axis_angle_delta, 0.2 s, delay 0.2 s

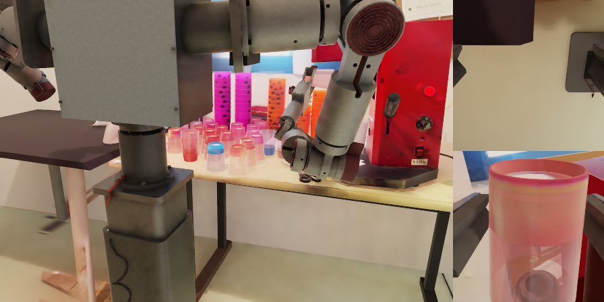R 623 -281 327, 93 -11 35, -36 -8 93, 60. L 308 471 184, -3 1 -100, 0 -100 -1, 82. Camera -682 -428 456, 89 33 -30, 34 -94 -1

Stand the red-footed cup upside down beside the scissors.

right position: -0.1 0.6 0.0; rotation: 0.24 -0.89 0.39 0.2; gripper: 5.4
left position: 0.0 0.0 0.0
